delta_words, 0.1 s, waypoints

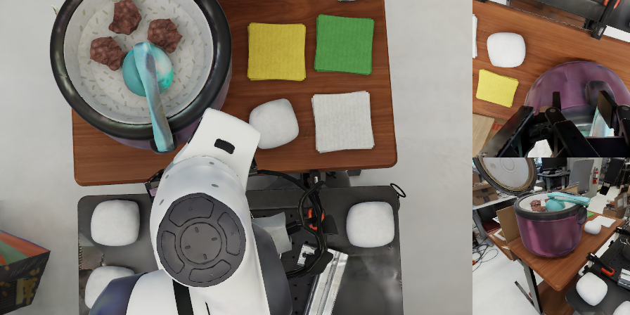R -29 752 45, -4 97 23, -94 5 -34, 43. Camera 1003, 2 100 7, 100 -2 0

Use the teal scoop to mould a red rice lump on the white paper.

R left 31 up 9 away 14 tipaway 2 cw 2 tipleft 3 open 1
